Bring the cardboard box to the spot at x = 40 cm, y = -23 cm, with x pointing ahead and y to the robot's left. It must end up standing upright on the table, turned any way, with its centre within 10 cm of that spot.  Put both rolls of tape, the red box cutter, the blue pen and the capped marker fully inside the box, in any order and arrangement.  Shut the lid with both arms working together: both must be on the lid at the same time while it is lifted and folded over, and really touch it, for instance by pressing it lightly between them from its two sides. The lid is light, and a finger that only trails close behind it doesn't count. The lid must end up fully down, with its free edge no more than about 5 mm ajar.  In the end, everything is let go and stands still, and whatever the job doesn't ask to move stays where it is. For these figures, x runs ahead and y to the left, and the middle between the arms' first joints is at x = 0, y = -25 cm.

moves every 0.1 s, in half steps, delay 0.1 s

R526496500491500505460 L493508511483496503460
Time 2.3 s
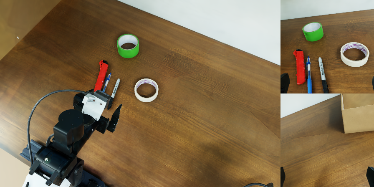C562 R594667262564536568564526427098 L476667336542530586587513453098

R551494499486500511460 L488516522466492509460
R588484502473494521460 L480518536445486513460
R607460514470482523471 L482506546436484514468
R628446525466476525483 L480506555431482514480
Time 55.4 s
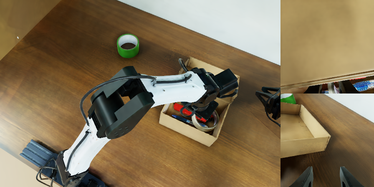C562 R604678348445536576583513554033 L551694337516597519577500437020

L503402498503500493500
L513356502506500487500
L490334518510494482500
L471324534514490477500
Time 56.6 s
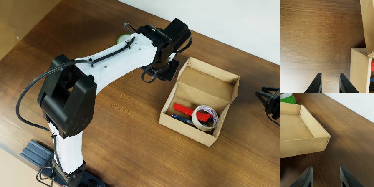C562 R604678348445536576583513554033 L517670362514594530590501456020

L428494624510490494500
L441502633509492495500
L452504635507492493500
L454500631509492492500
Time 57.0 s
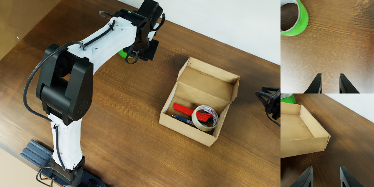C562 R604678348445536576583513554033 L504672382512593534594501465020

L466492605509494492500
L476488580510496494500
L493484546509500495500
L499484524507500496500
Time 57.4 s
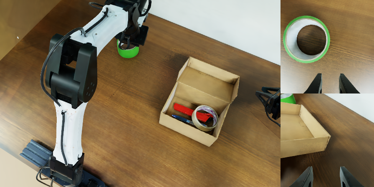C562 R604678348445536576583513554033 L497674398512592537595500469020

L500482516504500495500
L499482514504500495500
L501484513504500495500
L497486511
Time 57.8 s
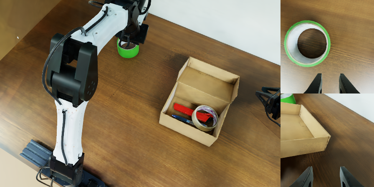C562 R604678348445536576583513554033 L498674399513592537595500469020

L499488510
L498492508
L500496504
hold
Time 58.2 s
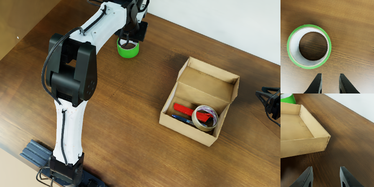C562 R604678348445536576583513554033 L497672400514591539595499469020

hold
hold
L504520510500500500514
L505540520500500500514
L509564530500500500507
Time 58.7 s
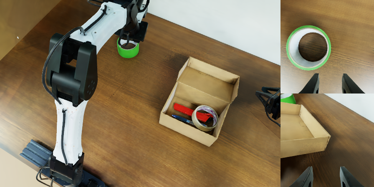C562 R604678348445536576583513554033 L498673401514591539595499469030

L508576533
L507576531
L508570528
L506554525
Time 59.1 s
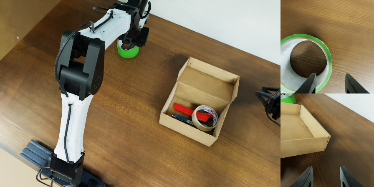C562 R604678348445536576583513554033 L499686407514591538595499469034

L506542522
L504522514
L502508508
L501498506
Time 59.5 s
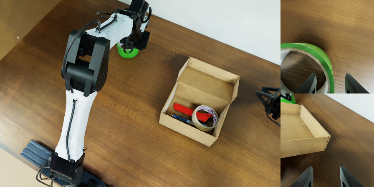C562 R604678348445536576583513554033 L500694409514592538595499469034

L501496506
L502496503
hold
hold
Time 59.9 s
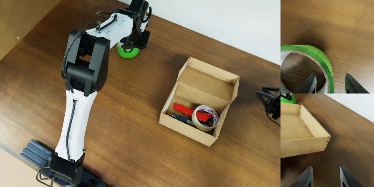C562 R604678348445536576583513554033 L500693410514591539595499469034

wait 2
L500502500501500502467
L500502500500500500467
L499502498500500500489
L499504494498500501491
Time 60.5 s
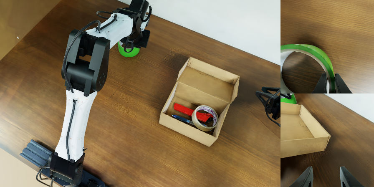C562 R604678348445536576583513554033 L501693411515591540595498469010

L497502495498500501491
L497502495498500501491
L495478484
L490452473
L494414440498498501491
L502374419503496501491
